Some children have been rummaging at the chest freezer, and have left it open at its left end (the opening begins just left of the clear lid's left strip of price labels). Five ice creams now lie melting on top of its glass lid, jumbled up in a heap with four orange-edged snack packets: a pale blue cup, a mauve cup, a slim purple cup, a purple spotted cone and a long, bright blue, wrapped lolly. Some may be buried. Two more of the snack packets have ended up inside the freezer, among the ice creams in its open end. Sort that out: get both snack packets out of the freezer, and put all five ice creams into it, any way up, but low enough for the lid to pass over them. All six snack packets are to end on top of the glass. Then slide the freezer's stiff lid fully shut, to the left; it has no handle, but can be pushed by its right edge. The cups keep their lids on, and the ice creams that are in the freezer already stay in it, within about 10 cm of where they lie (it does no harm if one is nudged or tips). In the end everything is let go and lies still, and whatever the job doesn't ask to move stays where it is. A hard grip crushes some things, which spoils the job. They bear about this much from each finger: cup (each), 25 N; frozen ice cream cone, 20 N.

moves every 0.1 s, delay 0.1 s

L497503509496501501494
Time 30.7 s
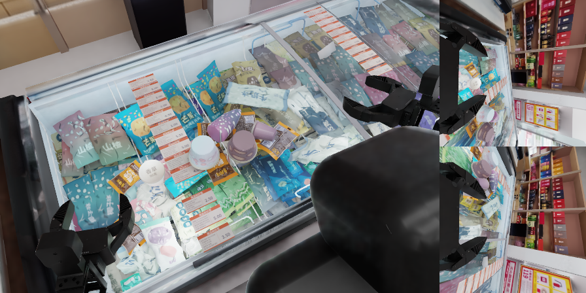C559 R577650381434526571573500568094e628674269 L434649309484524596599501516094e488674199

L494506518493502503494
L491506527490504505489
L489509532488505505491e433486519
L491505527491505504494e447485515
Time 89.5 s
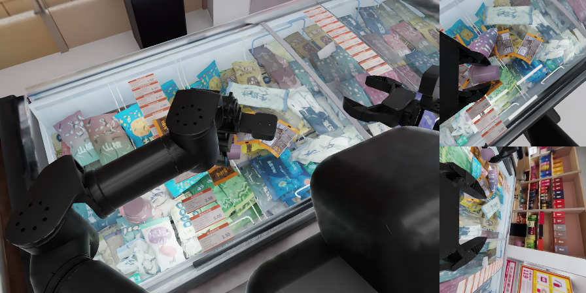C559 R577650381434526571573500568094e628674269 L498678343513599510483512402043e436619275

L484503485500497501500
L478503480500495501500
L473504476499493501500
L485502486499496501500
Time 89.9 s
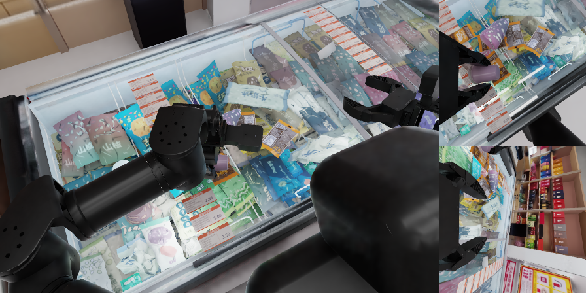C559 R577650381434526571573500568094e628674269 L490679336511599510490511401043e430619266

L484502486500496501500
L478503480500495501500
L473504476499494501500
L485502485500496501500
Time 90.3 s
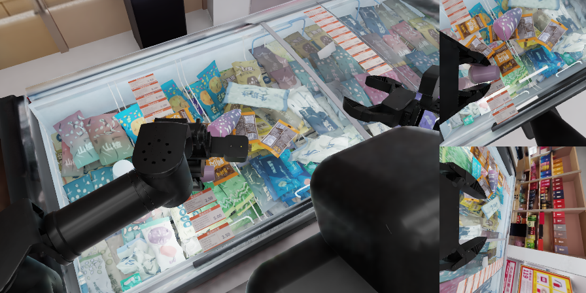C559 R577650381434526571573500568094e628674269 L481680328509599509497509401043e426618256

L485502485500496501500
L478503480500495501500
L472504476500493501500
L485503486500496501500
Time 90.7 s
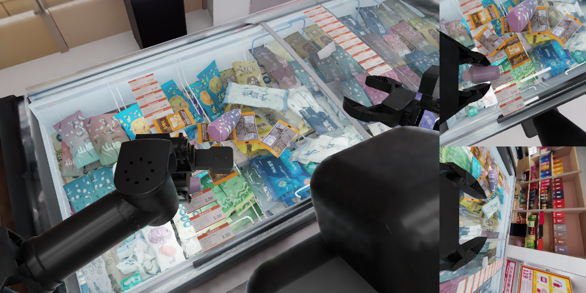C559 R577650381434526571573500568094e628674269 L473681320507599510504509401043e424617246

L485502486500497501500
L478503480500495501500
L473504476499493501500e498500463
L485502485500496501500e500502479
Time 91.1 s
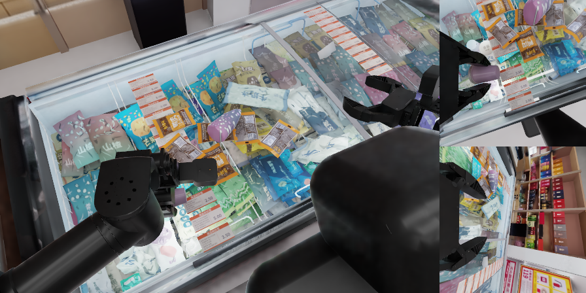C559 R577650381434526571573500568094e628674269 L464682312505599509511508401043e422616234

L485506486500496501500
L480510482500494501500
L475512477500492501500
L486508485499495501500
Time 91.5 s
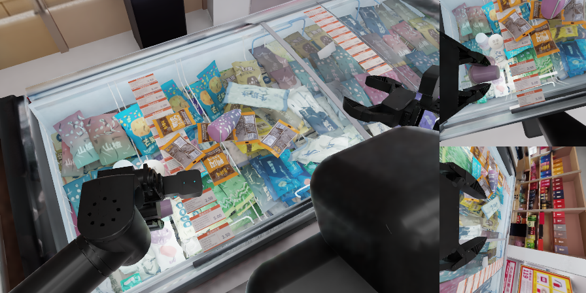C559 R577650381434526571573500568094e628674269 L456685305503599510520509402043e423616225

L490516489499495501500
L489526489500493501500
L486532484499490501500
L491534490499491502500
